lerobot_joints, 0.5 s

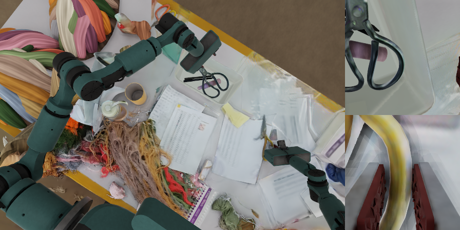R joints 47 80 91 63 35 20 -81, 547 -327 14, 22 18 -96, 63 -78 0, 13. L joints -65 92 68 -39 11 -51 94, 668 145 181, 33 -24 -92, 90 -21 38, 59. Camera 330 95 972, 9 6 -99, 54 -84 0
{"right_j1.pos": 47.0, "right_j2.pos": 80.0, "right_j3.pos": 90.9, "right_j4.pos": 63.3, "right_j5.pos": 35.0, "right_j6.pos": 20.2, "right_j7.pos": -81.0, "right_grip.pos": 15, "left_j1.pos": -65.0, "left_j2.pos": 92.0, "left_j3.pos": 68.0, "left_j4.pos": -38.6, "left_j5.pos": 11.0, "left_j6.pos": -51.0, "left_j7.pos": 94.0, "left_grip.pos": 68}

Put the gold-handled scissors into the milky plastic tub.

{"right_j1.pos": 48.8, "right_j2.pos": 80.2, "right_j3.pos": 90.2, "right_j4.pos": 64.5, "right_j5.pos": 34.9, "right_j6.pos": 20.8, "right_j7.pos": -80.5, "right_grip.pos": 0, "left_j1.pos": -65.0, "left_j2.pos": 92.0, "left_j3.pos": 68.0, "left_j4.pos": -38.6, "left_j5.pos": 11.0, "left_j6.pos": -51.0, "left_j7.pos": 94.0, "left_grip.pos": 68}
